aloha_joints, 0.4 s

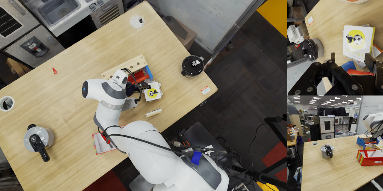R joints 20 20 -18 -109 -33 102 43, 523 -129 120, -32 -63 -71, 35 62 -70, 59. Camera 368 15 1044, 14 -12 -98, -66 -75 0
[0.341, 0.351, -0.321, -1.906, -0.575, 1.786, 0.759, 0.70]

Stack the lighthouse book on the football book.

[0.346, 0.342, -0.316, -1.914, -0.573, 1.766, 0.743, 0.69]
